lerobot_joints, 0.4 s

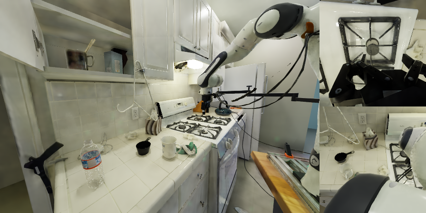R joints -24 17 -21 -114 8 130 -35, 425 -419 165, 0 1 -100, 24 97 1, 85. Camera 375 531 376, 45 -88 -15, -89 -45 -3
{"j1.pos": -24.2, "j2.pos": 16.6, "j3.pos": -21.5, "j4.pos": -114.4, "j5.pos": 7.9, "j6.pos": 130.3, "j7.pos": -34.6, "grip.pos": 100}

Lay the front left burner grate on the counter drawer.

{"j1.pos": -25.2, "j2.pos": 20.6, "j3.pos": -20.9, "j4.pos": -113.6, "j5.pos": 9.7, "j6.pos": 133.6, "j7.pos": -36.3, "grip.pos": 48}
